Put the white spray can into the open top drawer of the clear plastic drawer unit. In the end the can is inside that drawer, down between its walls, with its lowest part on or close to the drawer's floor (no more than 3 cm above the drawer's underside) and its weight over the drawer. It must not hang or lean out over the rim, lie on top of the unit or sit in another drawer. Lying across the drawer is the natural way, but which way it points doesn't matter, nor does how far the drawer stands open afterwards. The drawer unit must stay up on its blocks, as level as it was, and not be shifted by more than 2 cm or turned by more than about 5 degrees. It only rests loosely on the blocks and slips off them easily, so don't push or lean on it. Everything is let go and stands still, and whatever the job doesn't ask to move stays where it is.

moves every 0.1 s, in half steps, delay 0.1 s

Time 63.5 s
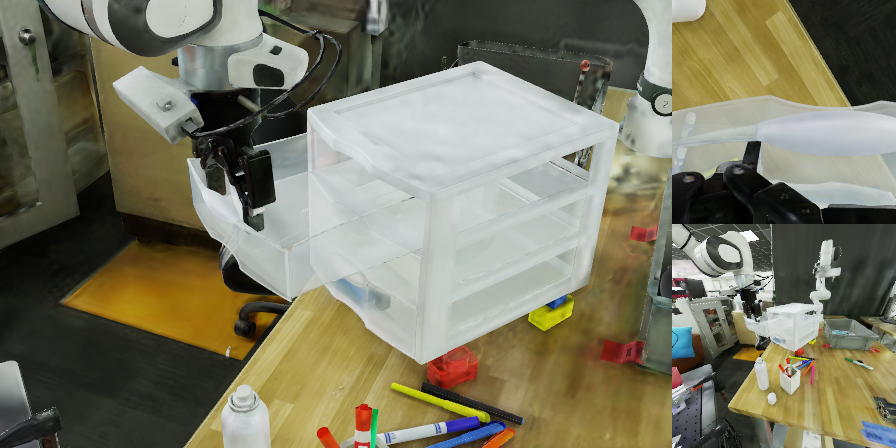C532 R472628451500600500444500583084e395508378

hold
hold
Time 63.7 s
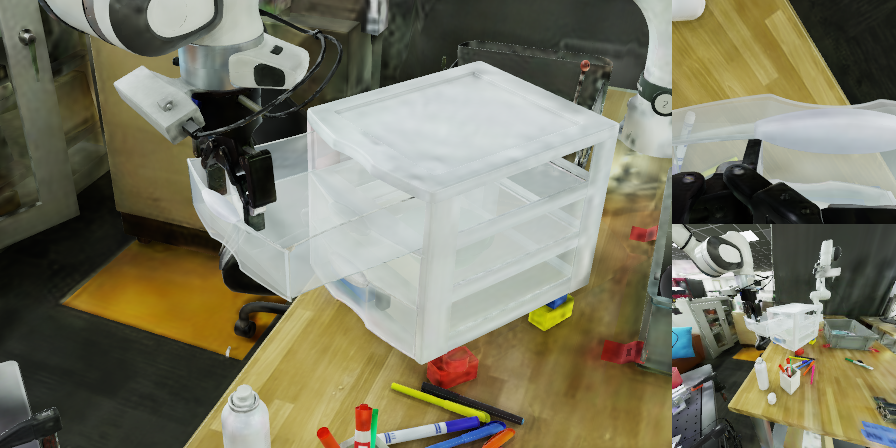C532 R473628452500600500444500583084e395508378

hold
R502486498
R504472499
R507436497
R509402492500498500500
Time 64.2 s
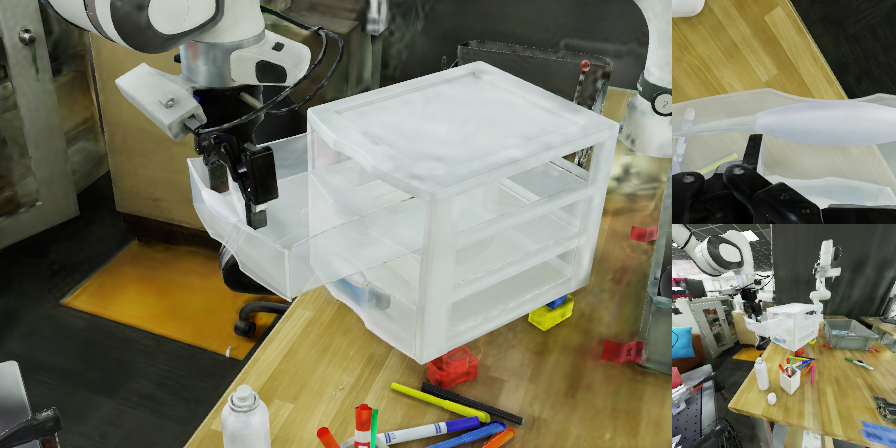C532 R473626453500600500444500583084e395507378

R512388465508482499500
R513386441514468497500
